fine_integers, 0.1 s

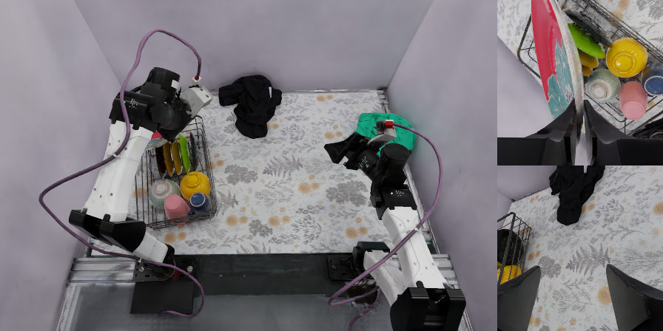R 303 -228 238, 90 38 -23, 19 -81 -56, 72. L 310 239 324, 54 -8 -83, -65 -67 -35, 6. Camera -181 17 960, 51 2 -86, 0 -100 -3
30334,-22841,23809,-20684,2249,-14437,7202,31039,23899,32385,-26118,11868,-8298,609

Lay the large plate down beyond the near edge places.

30830,-22242,24495,-20312,2933,-12981,7090,33174,21160,34650,-23228,12820,-10313,0
